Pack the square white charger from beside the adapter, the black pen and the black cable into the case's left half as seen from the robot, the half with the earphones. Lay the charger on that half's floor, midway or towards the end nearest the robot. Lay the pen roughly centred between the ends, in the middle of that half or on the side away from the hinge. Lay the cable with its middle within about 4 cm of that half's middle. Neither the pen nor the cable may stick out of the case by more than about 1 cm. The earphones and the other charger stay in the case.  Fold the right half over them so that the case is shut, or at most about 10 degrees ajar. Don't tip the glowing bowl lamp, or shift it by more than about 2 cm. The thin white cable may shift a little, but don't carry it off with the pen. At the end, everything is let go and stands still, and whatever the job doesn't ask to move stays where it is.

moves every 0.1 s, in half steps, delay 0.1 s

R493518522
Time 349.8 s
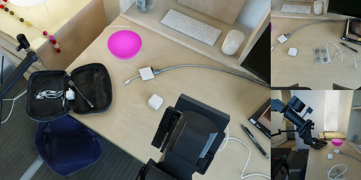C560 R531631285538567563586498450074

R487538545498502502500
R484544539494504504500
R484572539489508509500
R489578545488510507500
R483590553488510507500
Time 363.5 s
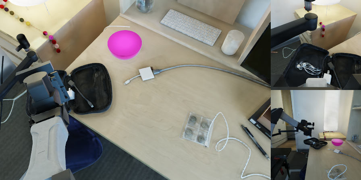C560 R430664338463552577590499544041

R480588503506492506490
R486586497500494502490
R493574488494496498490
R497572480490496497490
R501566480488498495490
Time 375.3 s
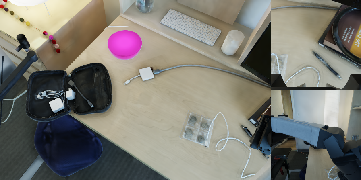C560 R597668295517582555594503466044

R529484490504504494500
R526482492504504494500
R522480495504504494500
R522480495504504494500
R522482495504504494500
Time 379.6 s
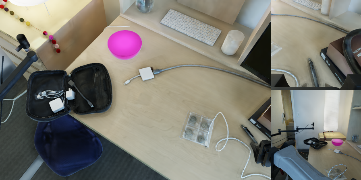C560 R609690302489545589598493516039

R507498514508496494500
R501500512506496496500
R497508510
R499510510
R498510508
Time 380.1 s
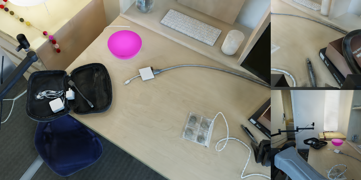C560 R610690303489544589598490517039

R496508506
R496504506
R496504506
R494504504
R494504504
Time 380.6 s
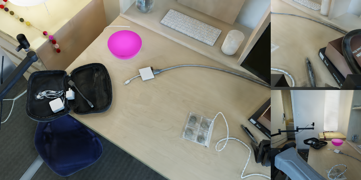C560 R610691303489543590598489517039

R494504504
R494504504
R494504502
R496504502
R496504502
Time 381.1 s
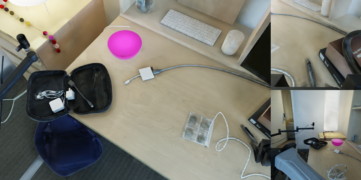C560 R610691303489542590598489517039

R498504502
R498504502
R498504500
R498504502
R498504502
R498504502
R498504500
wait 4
R498502500500500502461
R498502500500500502461
R504500500500502498476
R510500499498502496493
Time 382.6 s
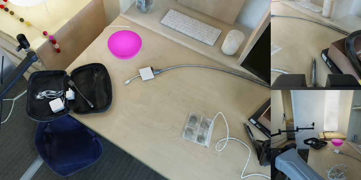C560 R608692304487540590598492518007

R508500498498502496493
R508498498498502496493
R508500498
R508500498
R508500498
R506500498
R508500498
R508500498
R508500498
R508500498
R499480510
R491462523
R489428521
R485392517
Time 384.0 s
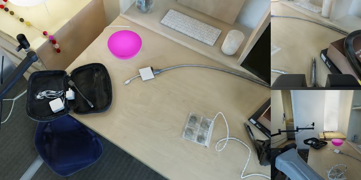C560 R609692304487541590598492517007

R481352509502508498493
R495354508507508492493
R504322494511518491493
R509346489511514491493
R495336478510526501493
